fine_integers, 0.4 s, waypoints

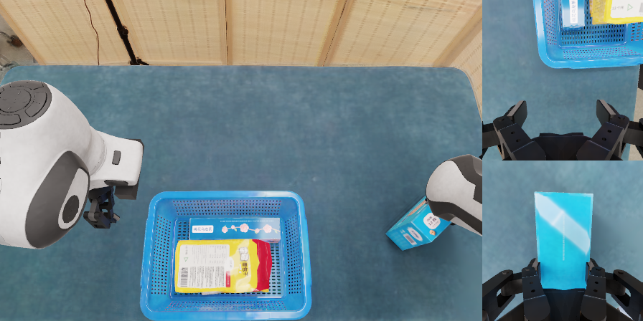R 460 -417 127, 0 1 -100, -71 -71 0, 46. L 395 252 222, 0 1 -100, -100 -7 0, 85. Camera 230 0 860, 38 4 -93, 10 -99 0
46025,-41691,12655,-29001,11985,95,4623,39454,25215,22239,-22964,21408,134,8463

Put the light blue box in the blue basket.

44833,-33130,25275,-28176,13817,-19,639,39451,25215,22238,-22960,21437,131,8470
